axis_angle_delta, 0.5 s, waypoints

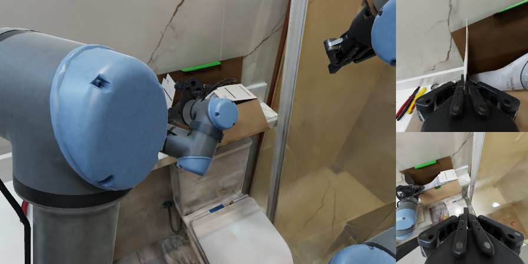R 371 -359 434, 49 2 -87, 0 -100 -3, 0. L 561 40 187, 72 48 -50, 34 -87 -35, 6. Camera -123 -1 708, 74 -7 -67, -10 -100 0

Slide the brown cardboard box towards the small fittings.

right gripper: 0.0
left position: -0.1 0.9 0.2; rotation: 0.09 -0.85 -0.51 0.1; gripper: 0.0
